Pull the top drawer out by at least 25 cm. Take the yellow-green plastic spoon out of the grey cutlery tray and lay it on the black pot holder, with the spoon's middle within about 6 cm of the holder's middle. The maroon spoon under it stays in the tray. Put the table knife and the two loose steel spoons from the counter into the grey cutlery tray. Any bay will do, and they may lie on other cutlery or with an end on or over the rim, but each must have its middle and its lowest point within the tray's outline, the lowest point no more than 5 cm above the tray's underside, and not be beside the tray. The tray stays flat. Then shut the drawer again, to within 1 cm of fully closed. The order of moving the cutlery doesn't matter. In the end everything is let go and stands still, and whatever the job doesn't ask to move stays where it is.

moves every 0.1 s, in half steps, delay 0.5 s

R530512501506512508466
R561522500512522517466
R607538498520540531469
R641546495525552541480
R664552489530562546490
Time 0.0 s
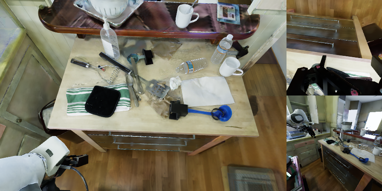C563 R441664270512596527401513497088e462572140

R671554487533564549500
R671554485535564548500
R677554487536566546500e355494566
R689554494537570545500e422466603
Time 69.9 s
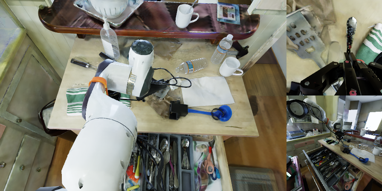C563 R500683348496599513410502457007e478584227

R542492301506534506493
R541490306507534504493
R541490308507532504493
R544494311506534503493
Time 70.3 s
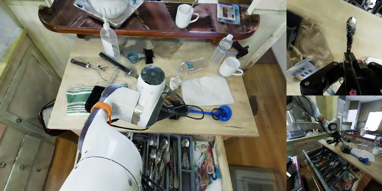C563 R509684321498599513404502472007e476572208

R547498314507534501493
R544530331506532500493
R540558349506528500493
R527600392506520500493
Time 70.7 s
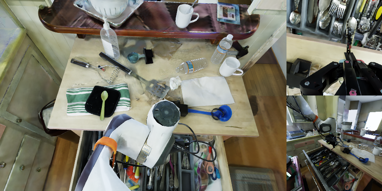C563 R518685294499599515401501488007e474566189

R520630430503510500493
R514650466
R513664493
R518666507
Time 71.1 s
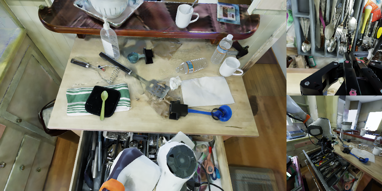C563 R526688268501599516400500505007e471564176

R524666512
R528642514494498497493
R529622519
R527598521
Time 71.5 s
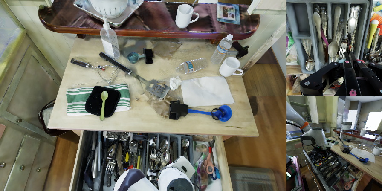C563 R526707259501598519400499510007e474565182

R527580518
R526566517
R521560515
R519542515
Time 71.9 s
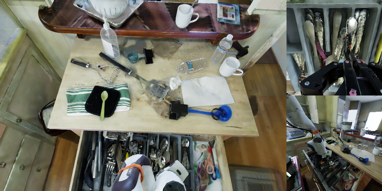C563 R526727258501598517400500510007e481570204

R517528514
R516516512
R513508513
R511506511
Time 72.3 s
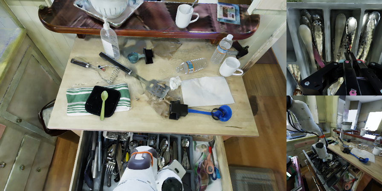C563 R527737259501599516400500509007e487577215

R511504508
R509506503
R506504500
hold
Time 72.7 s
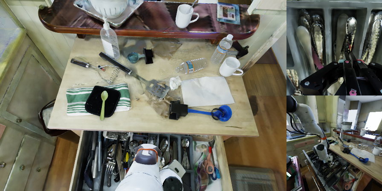C563 R528740260501599516400500509007e490579218

hold
hold
hold
hold
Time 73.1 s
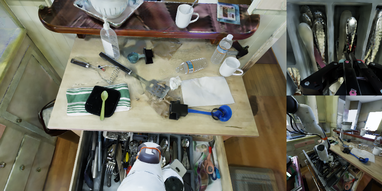C563 R529741261502598517400500509007e491580219

R499498499500500500514
R499498499500500500513
R499498499500500500512
hold
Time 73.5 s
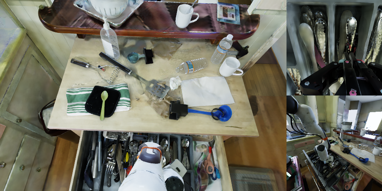C563 R529741261502599517400500509007e491581219

hold
hold
hold
hold
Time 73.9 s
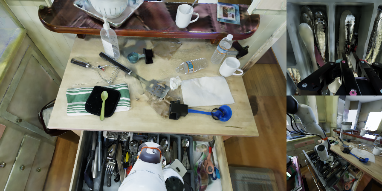C563 R529741261502599517400500509020e491581219

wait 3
R499468499
R499436499
R514396497503500508500
R523364494507498518500
R542350485512498531500
R560346475513498538500
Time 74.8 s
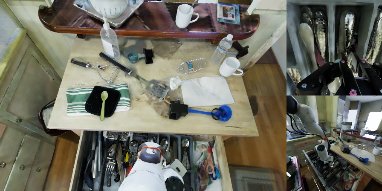C563 R529741261502599517400500509019e490579217

R574352464513498544500
R587362459513498546500
R588384435511498541480
R585406412512496534480
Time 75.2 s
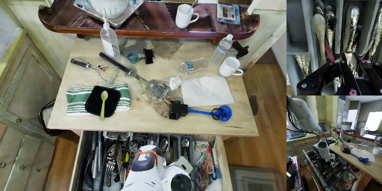C563 R535727262498598519400496507019e486574208

R569442383509496522484
R553466362509498514494
R537484350507500510500
R527490345509500508500
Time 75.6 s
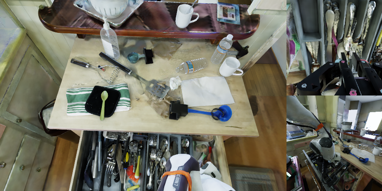C563 R547705258477593528403474506016e486568193

R520494341510500507500
R517496341510500507500
R510522351510500507500
R506546364510500507500
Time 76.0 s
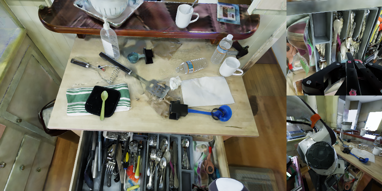C563 R559698240470589535406467505000e488567187

R497590402506500506500
R492624439502498507500
R487648473496498507500
R487660490494496506500
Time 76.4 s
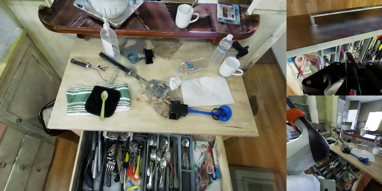C563 R564698218470586542406465504000e491568183

R487662499493496504500
R490658499493496504500
R499634496494498503500
R504612496
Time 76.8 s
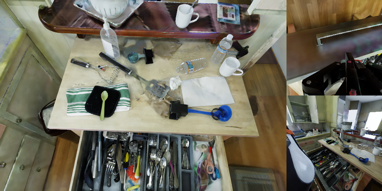C563 R563710207470583547407464504000e499571186

R510574493
R513542493
R515520493
R515508493
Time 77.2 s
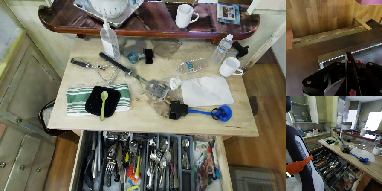C563 R559731208469584544407464503000e511580196

R511506494
R508506494
R506506494
R503506494
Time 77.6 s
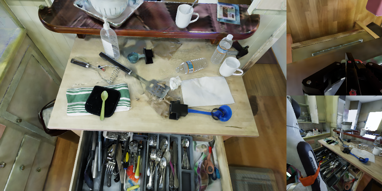C563 R559740208468584543407463503000e517586200

R500506497
R499504499
hold
hold
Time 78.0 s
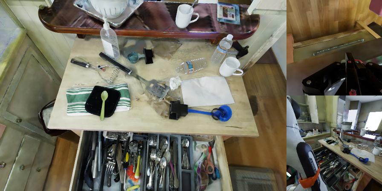C563 R560740208469584544407464504000e518586200

hold
R497496500
R497496500
R497496500
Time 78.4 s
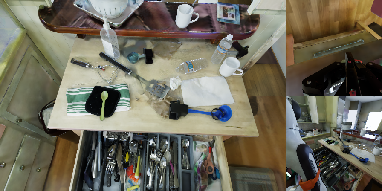C563 R561741207468584543407463504000e518587200

R497496500
R497496500
R497496500
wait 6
R500496511
R500496523
R502498533
R502498541
R502498547
R504500548
R507500565
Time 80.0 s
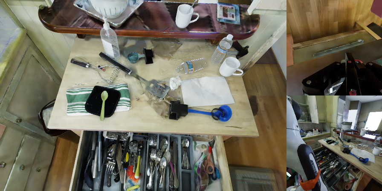C563 R560741208468584543407463503000e518587200

R508502580
R507500616
R509498651
R510496682504504501500
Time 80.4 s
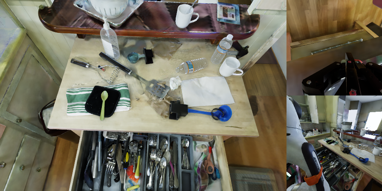C563 R560740212466584543407462501000e518587201

R509492704507506501500
R510492713507506501500
R510492713507508501500
R510492708507508501500
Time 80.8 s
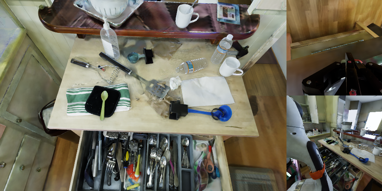C563 R560741216467585540407463502000e517587204

R510492699507508501500
R509494692507508501500
R510494688507508501500
R511496687507508501500
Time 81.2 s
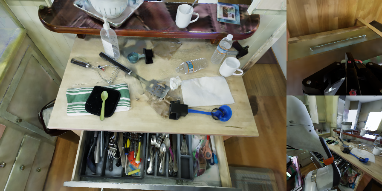C563 R561741237467586539407463501000e515589210

R511496687507508501500
R511496681507508501500
R511496675507508501500
R511496661507508501500
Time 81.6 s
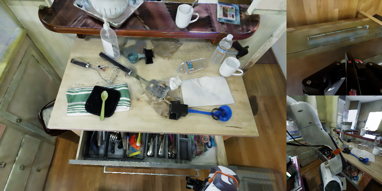C563 R561741259467586540407463501000e513592216

R509496648506508500500
R509496634506508500500
R509498626506508500500
R509498612506508500500
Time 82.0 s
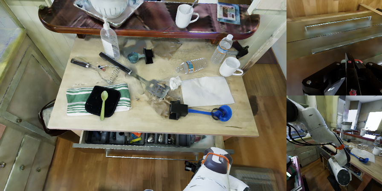C563 R562741277466585540407463501000e512596222

R509498603506506500500
R507498593506506500500
R508498586503506500500
R508498583503506500500
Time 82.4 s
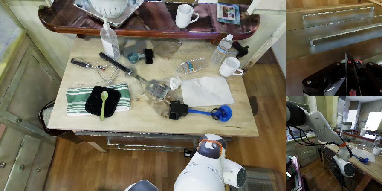C563 R563741291466585541407463501000e512600226

R507498582503506500500
R507498573506506500500
R507498565506506500500
R507496562506506500500
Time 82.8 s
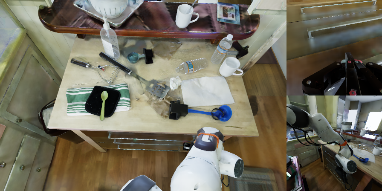C563 R563741299466585541407463501000e512603229

R505496561506506500500
R505496561506506500500
R505496561506506500500
R505496561506506500500
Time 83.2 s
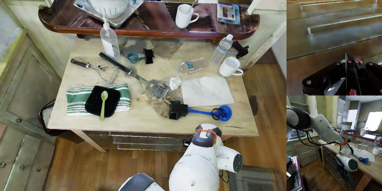C563 R563741301467585540407463502000e512604230

R505496561506506500500
R505494530506506500500
R503492500506506500500
R501482450506506500540
R497472402506506500540
R487450376504506501540
R475428370504506501540
R466420397504504501540
R459422421503502503540
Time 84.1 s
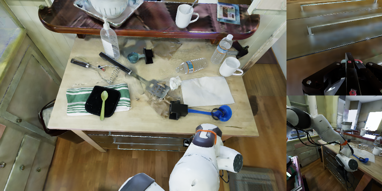C563 R564741300467585541407463502003e512602228

R460448453503500503540
R466474472500498503536
R471494483499498501526
R477506489499498501517
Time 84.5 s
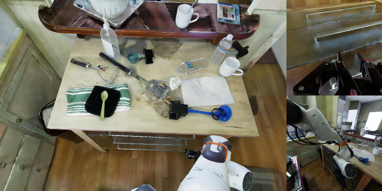C563 R566733283468585543407464504042e511595221

R482508493499500501507
R483508495
R487504499
R492502500
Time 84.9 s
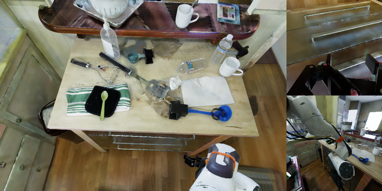C563 R564726278468584544407463503081e508587216

R496498504
R499498504
R501498504
hold
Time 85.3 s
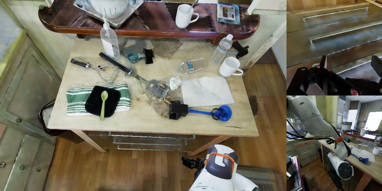C563 R562727277467584543408462503088e508587216

R504502501
R504502501
hold
hold
